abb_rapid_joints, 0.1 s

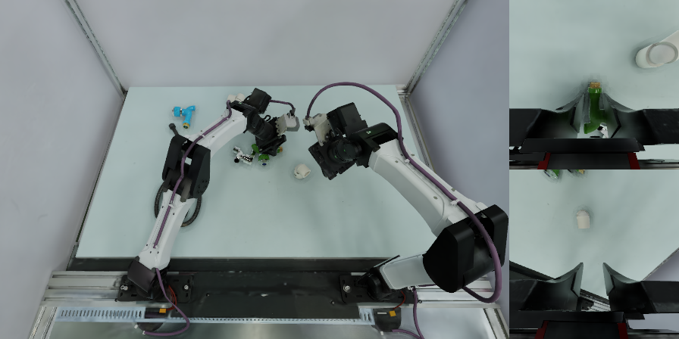R joints 23 83 72 -51 0 -14, 300 -186 153, 43 17 -89, 59 -80 13, 41. L joints -30 146 127 -45 30 47, 462 -34 24, 8 -63 -78, -99 -11 -1, 40. Camera -124 11 853, 51 2 -86, 1 -100 -2
T_ROB_R: MoveAbsJ [23.0,83.5,71.5,-50.9,0.2,-14.3], vmax, fine, tool0;
T_ROB_R: g_MoveTo 41.2;
T_ROB_L: MoveAbsJ [-30.3,145.8,127.0,-45.1,30.0,46.8], vmax, fine, tool0;
T_ROB_L: g_MoveTo 39.6;

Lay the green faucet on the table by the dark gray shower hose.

T_ROB_R: g_MoveTo 42.0;
T_ROB_L: MoveAbsJ [-30.1,145.1,124.3,-43.0,30.2,47.0], vmax, fine, tool0;
T_ROB_L: g_MoveTo 40.1;
